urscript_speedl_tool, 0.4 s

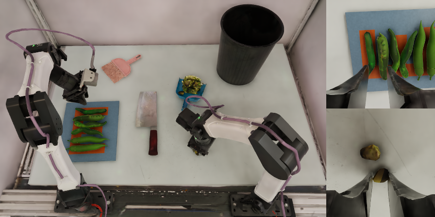R 118 952 374, 15 97 21, 81 0 -58, 21. L -308 819 531, 57 82 -2, -1 -1 -100, 26. Camera 968, -2 86 51, 100 2 0

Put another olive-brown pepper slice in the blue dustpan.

speedl(in_tool([0.112, -0.063, -0.111, 0.09, 0.27, -0.15]), a=5) # right
rq_move(222) # right
speedl(in_tool([0.000, 0.000, 0.000, 0.00, 0.00, 0.00]), a=5) # left
rq_move(175) # left
